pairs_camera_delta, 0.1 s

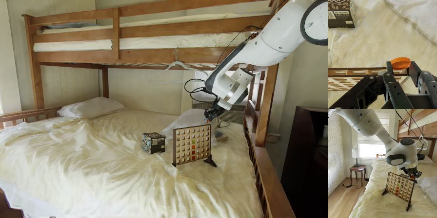R 261 63 958, -32 68 66, 88 -6 48, 30. Camera 594, 4 -98 -20

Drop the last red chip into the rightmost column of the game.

position x=+0 y=+8 z=-2 rotation rx=-0.3 ry=+1.2 rz=+0.2 grip=-30
